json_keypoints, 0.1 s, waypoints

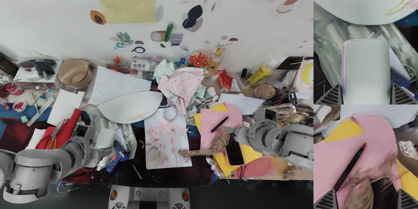R 605 -369 93, 28 -7 -96, -33 -94 -3, 87. L 531 196 91, 26 -5 -96, -19 -98 0, 69. Camera 459 -28 743, 39 0 -92, 3 -100 1
{"right": {"points": [571.5, -360.3, 208.0, 623.1, -318.8, 94.6, 587.8, -419.3, 91.9]}, "left": {"points": [500.4, 201.9, 207.1, 522.8, 151.9, 91.4, 539.8, 239.6, 91.2]}}

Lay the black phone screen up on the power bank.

{"right": {"points": [563.6, -365.6, 205.8, 613.1, -321.1, 92.4, 580.3, -423.6, 88.9]}, "left": {"points": [500.7, 185.2, 203.4, 521.0, 140.7, 87.5, 540.5, 213.3, 87.4]}}
